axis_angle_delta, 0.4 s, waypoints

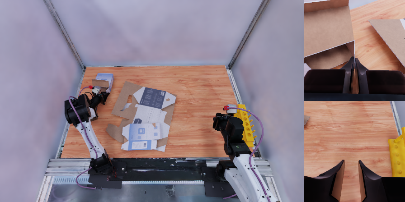R 273 -292 129, 92 1 -39, 1 -100 1, 30. L 481 396 33, 88 -46 -8, -47 -88 -7, 2. Camera -146 34 953, 53 5 -85, 6 -100 -2

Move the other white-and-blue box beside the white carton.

right position: 0.0 0.0 0.0; gripper: 3.0
left position: 0.1 0.2 0.0; rotation: 0.10 -0.09 0.99 1.2; gripper: 0.0
